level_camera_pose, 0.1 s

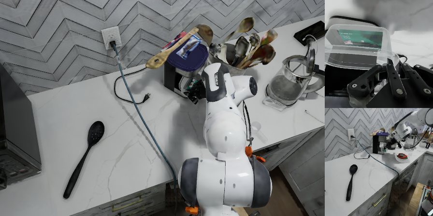R 116 1033 681, -61 70 37, -45 7 -89, 12. Camera 1138, 0 87 50, 100 0 0
R529758420439570537455507411012

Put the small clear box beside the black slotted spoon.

R529755418439570536454507411000
